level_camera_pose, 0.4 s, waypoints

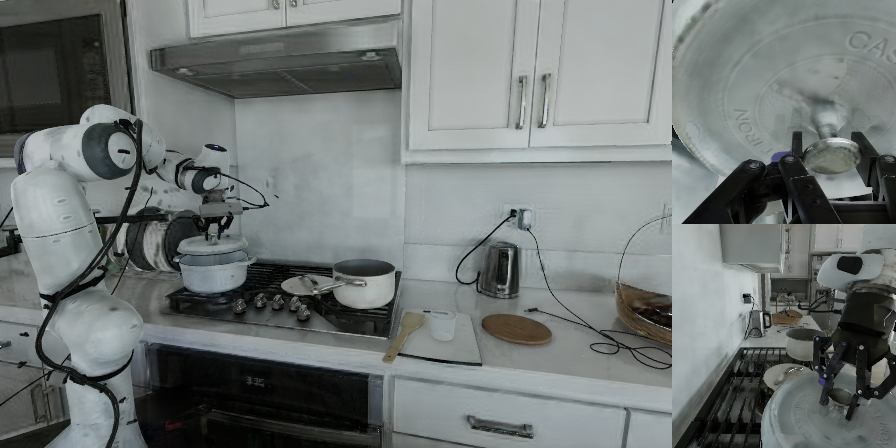R -453 249 1247, -20 91 36, -87 0 -49, 37. Camera 476, 0 16 99, 100 1 0
R387562562480591536413500451037

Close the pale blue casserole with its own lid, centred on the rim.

R387564562479591536413500451020
